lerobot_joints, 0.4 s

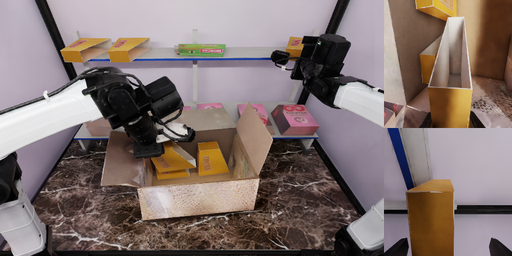R joints 14 90 81 10 22 -90, 509 -374 404, 98 -21 1, -1 0 100, 84. L joints -63 100 110 -83 -18 24, 214 102 251, 39 -9 -92, -92 -12 -37, 31. Camera -173 0 653, 76 1 -65, 0 -100 -1
{"right_j1.pos": 14.2, "right_j2.pos": 90.3, "right_j3.pos": 81.1, "right_j4.pos": 10.1, "right_j5.pos": 21.7, "right_j6.pos": -90.3, "right_grip.pos": 93, "left_j1.pos": -62.7, "left_j2.pos": 100.1, "left_j3.pos": 109.6, "left_j4.pos": -83.5, "left_j5.pos": -17.8, "left_j6.pos": 24.5, "left_grip.pos": 35}

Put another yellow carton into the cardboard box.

{"right_j1.pos": 12.9, "right_j2.pos": 96.7, "right_j3.pos": 86.7, "right_j4.pos": 10.2, "right_j5.pos": 18.8, "right_j6.pos": -90.5, "right_grip.pos": 76, "left_j1.pos": -58.7, "left_j2.pos": 104.8, "left_j3.pos": 103.8, "left_j4.pos": -79.0, "left_j5.pos": -14.6, "left_j6.pos": 26.5, "left_grip.pos": 32}
